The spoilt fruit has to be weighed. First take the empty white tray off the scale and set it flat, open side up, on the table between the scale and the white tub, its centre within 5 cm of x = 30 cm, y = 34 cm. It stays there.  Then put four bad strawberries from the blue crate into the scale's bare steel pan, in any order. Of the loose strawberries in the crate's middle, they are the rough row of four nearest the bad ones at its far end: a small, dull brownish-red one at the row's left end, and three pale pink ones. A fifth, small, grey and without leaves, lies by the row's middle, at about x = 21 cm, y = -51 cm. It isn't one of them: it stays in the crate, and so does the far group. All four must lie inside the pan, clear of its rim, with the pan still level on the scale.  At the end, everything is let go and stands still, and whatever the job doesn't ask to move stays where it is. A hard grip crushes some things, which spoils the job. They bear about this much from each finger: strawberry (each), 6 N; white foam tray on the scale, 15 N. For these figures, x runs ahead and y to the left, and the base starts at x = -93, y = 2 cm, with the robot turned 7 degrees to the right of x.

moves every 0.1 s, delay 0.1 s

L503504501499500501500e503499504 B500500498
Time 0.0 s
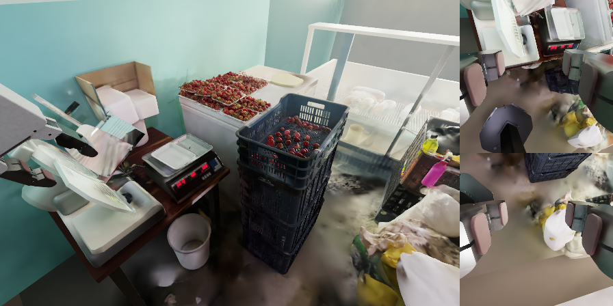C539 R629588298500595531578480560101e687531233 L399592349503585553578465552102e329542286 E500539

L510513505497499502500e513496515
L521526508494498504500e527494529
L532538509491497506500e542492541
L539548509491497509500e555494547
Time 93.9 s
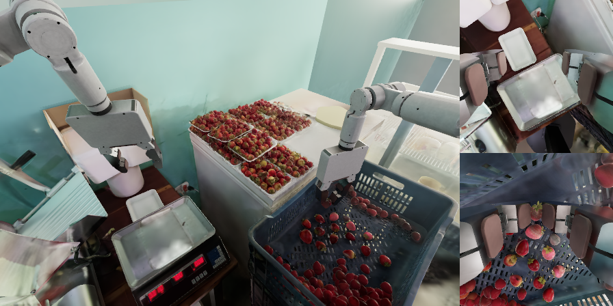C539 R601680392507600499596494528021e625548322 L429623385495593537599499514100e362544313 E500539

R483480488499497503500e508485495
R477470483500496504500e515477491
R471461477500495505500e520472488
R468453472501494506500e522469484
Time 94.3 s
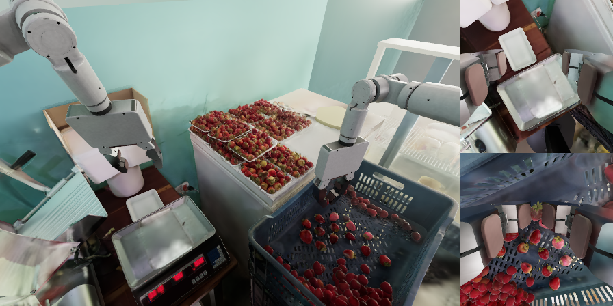C539 R591669385502600497594499533021e630541318 L429623385495593537599499514102e362544313 E500539

R467446467502493505500e524466481
R469442463503491504500e524466478
R471441460504490504500e523466475
R476443459505490503500e523468473
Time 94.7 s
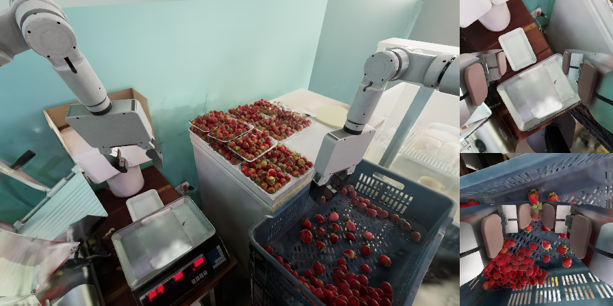C539 R578646369495600501590504544021e639528310 L429623385495593537599499514100e362544313 E500539

R482448459506490502500e522472473
R488454461506490501500e520476473
R493461465506491500500e517480476
R496470471506493499500e514485479
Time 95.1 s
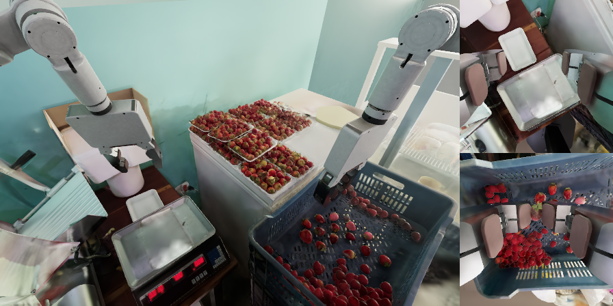C539 R572627352493599507583502556021e647518300 L429623385495593537599499514102e362544313 E500539

R498479478505495499500e510489484
R500488488503497499500e506494490
R500495496e503498496
hold
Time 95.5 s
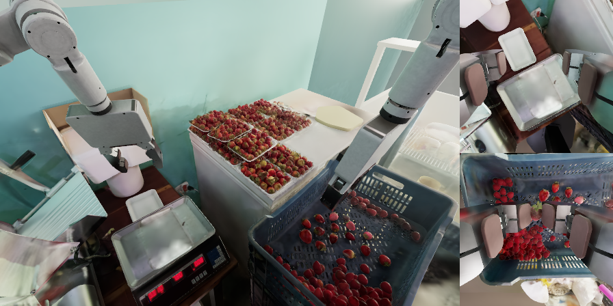C539 R572621346494599512580498560021e650514295 L429623385495593537599499514100e362544313 E500539

hold
hold
hold
hold
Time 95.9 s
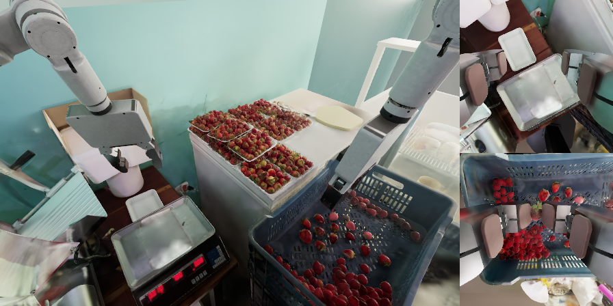C539 R572621346494599512580498560021e650514295 L429623385495593537599499514102e362544313 E500539

hold
hold
hold
hold
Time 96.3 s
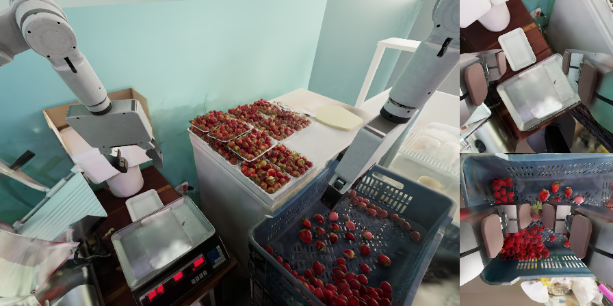C539 R572621346494599512580498560021e650514295 L429623385495593537599499514100e362544313 E500539

hold
R496503505e498502503
R482510520502499501500e487506513
R461521537504497502500e471511526
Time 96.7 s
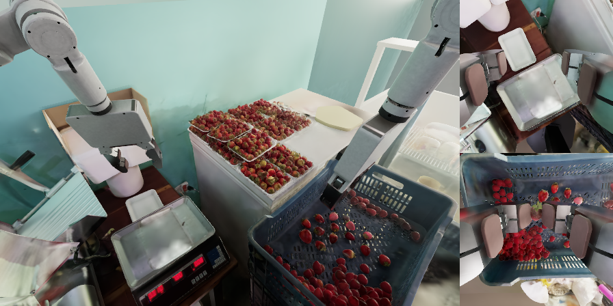C539 R569622349493599513580497560021e646516299 L429623385495593537599499514102e362544313 E500539

R439533549506495502500e455519538
R420546554507493502500e440530545
R400556551507491504500e429541545
R383564541506489506500e421551539
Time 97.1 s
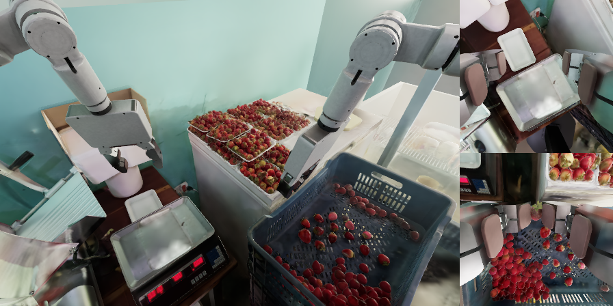C539 R537639373487596523574494567021e624527313 L429623385495593537599499514101e362544312 E500539

R371569525506488507500e416559530
R365569507506488508500e415563518
R363565487505488510500e418564505
R371556472503490510500e424559494
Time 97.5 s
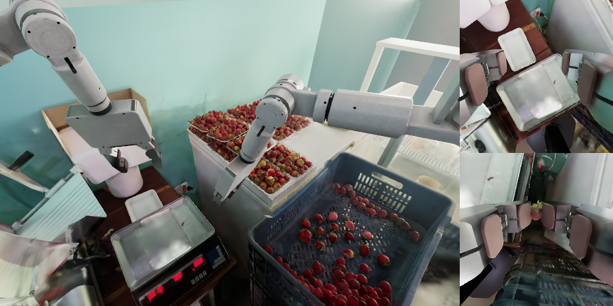C539 R482666380471591529563495578021e592550321 L428623385495593537599499515101e362544312 E500539

R385545463502491510500e433551485
R403533458502492509500e446541482
R429522464501494506500e460530483
R458512476500497504500e476517488
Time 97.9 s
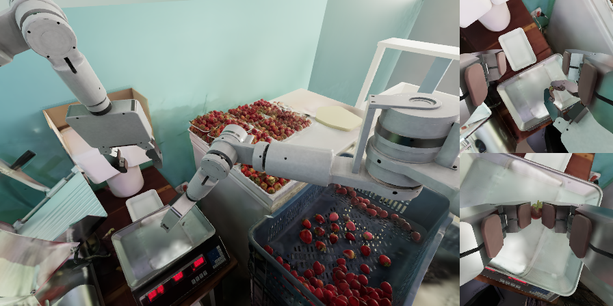C539 R441679366457585529553498585021e570569317 L428623385495593537599499515102e362544312 E500539

R482506486498500503500e489493495
R496501496e494476500
Re495472501
Re495472501
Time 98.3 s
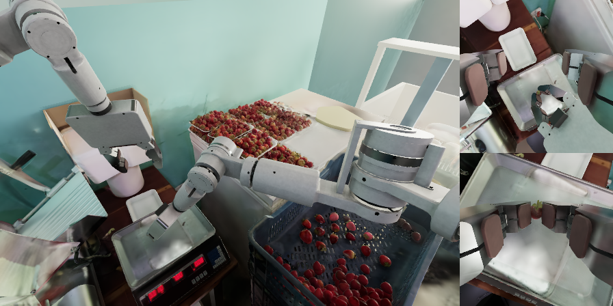C539 R437681363455585528553501585021e567577314 L429623385495593537599499514100e362544312 E500539

Re495472501
Re495472501
Re495472501
Re495472501
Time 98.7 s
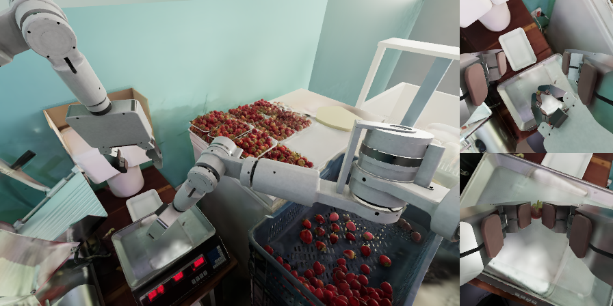C539 R437681363455585528553501585021e567577314 L429623385495593537599499514102e362544312 E500539

Re495472501
Re495472501
Re495472501
Re495472501
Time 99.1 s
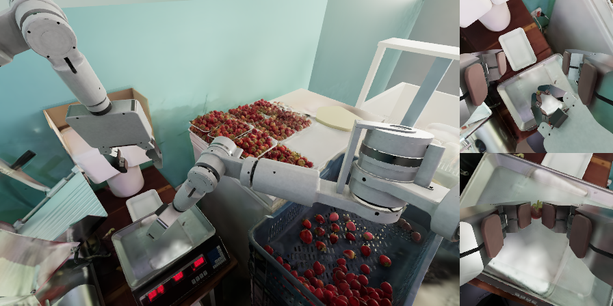C539 R437681363455585528553501585022e567577314 L429623385495593537599499514100e362544312 E500539

Re495472501
Re495472501
Re495472501
Re495472501
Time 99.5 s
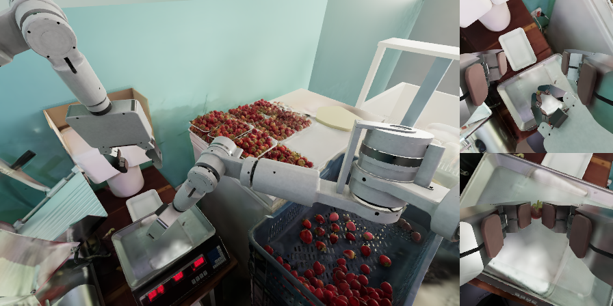C539 R437681363455585528553501585021e567578314 L429623385495593537599499514102e362544312 E500539

R500506500
R501511500
R501513499
R500512500
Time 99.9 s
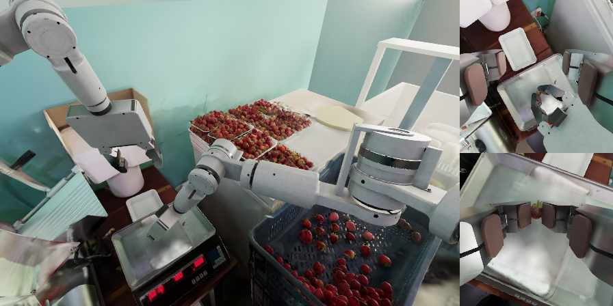C539 R437684363455585528553501585022e567580314 L429623385495593537599499514100e362544312 E500539

R500510500500500500509
R500507499500500500509
R500502499500500500513
R500498500500500500510e500507498
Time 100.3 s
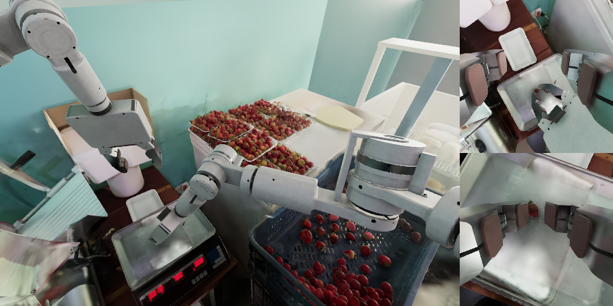C539 R438687363455585528553500585038e567582313 L429623385495593537599499514102e362544312 E500539

R500492500e500505499
R499489499
R499487500500500500532
R500487501500500500530
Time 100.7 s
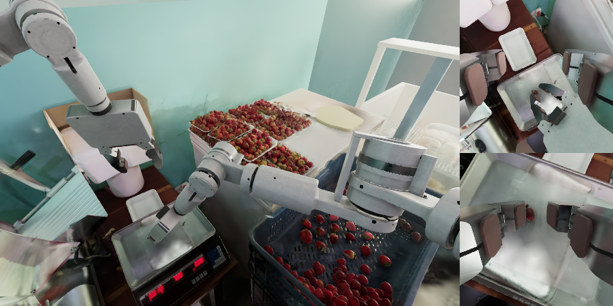C539 R437683363455585528553500585058e567582313 L429623385495593537599499514101e362544312 E500539

R500486500500500500540
R500486500500500500530
R500486501500500500512
R500487501e500500500
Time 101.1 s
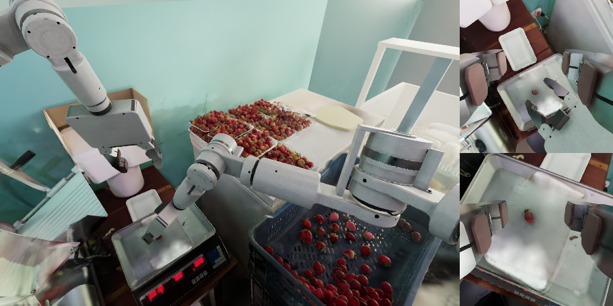C539 R437678363455585528553500585100e567580314 L429623385495593537599499514100e362544312 E500539

R500492500e500503500
R499498499
hold
hold
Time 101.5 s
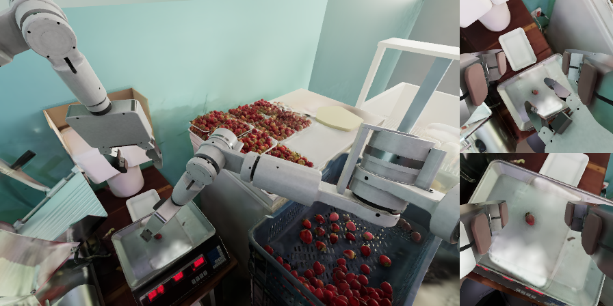C539 R437675363455585528553500585101e567580314 L429623385495593537599499514102e362544312 E500539

hold
hold
hold
R505498503e503497502
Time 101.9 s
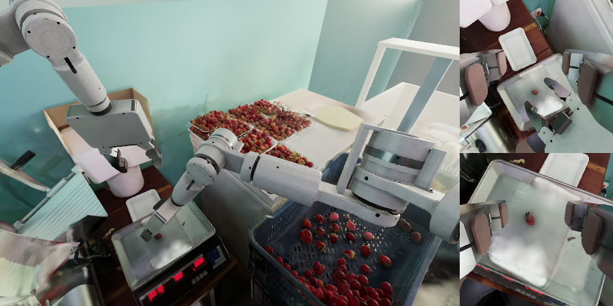C539 R437675363455585528553500585101e568579315 L429623385495593537599499514100e362544312 E500539

R518493508500501498500e511489507
R538486516499503496500e520478512
R556478522499505494500e531467516
R574471524498506493500e540456517
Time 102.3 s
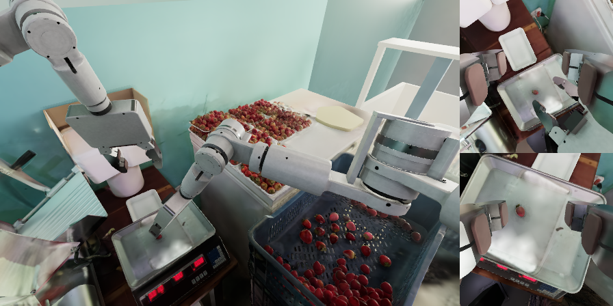C539 R451670368460588528556499583101e576570318 L429623385495593537599499514102e362544312 E500539

R587464521497507492500e548446514
R600458517496509490500e552439508
R606454507495511490500e554435500
R607451497494512491500e557434492
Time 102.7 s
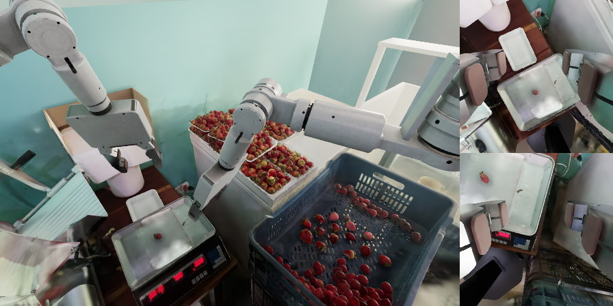C539 R492649372476594525567497575101e596543320 L430618385495593537599499514100e362538313 E500539

R605451486493512491500e556437484
R595452477493513493500e552443478
R581457471493512495500e547451474
R566464470494510496500e539461475
